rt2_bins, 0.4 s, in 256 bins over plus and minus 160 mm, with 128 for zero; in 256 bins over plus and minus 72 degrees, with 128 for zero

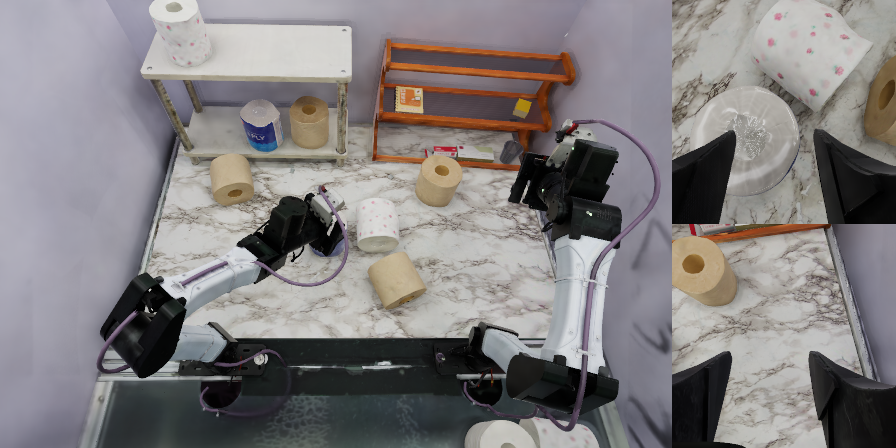R 287 -379 303, 78 -19 -59, -24 -97 0, 65. L 291 39 142, 60 -68 -43, -75 -66 0, 64. Camera -159 39 958, 49 -1 -87, -1 -100 0

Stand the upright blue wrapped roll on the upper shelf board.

0 128 128 128 128 128 128 72 132 120 104 126 126 127 73
